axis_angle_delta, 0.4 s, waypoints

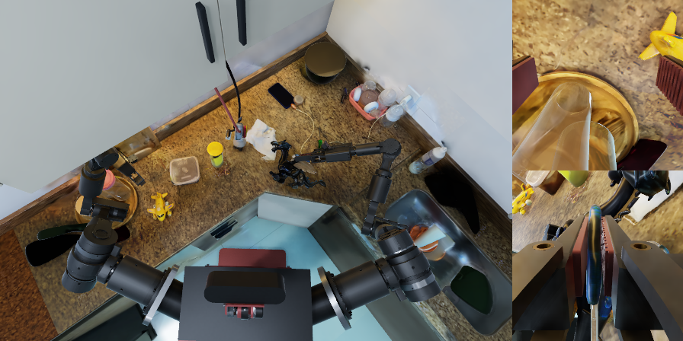R 472 -196 132, 5 87 -49, 68 -38 -62, 9. L 371 482 142, 0 2 -100, -68 -73 -2, 86. Camera -2 -18 1294, 33 0 -94, 2 -100 0

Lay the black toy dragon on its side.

right position: 0.2 -0.1 -2.9; rotation: 0.00 0.93 -0.36 7.7; gripper: 0.0
left position: 0.0 0.0 0.0
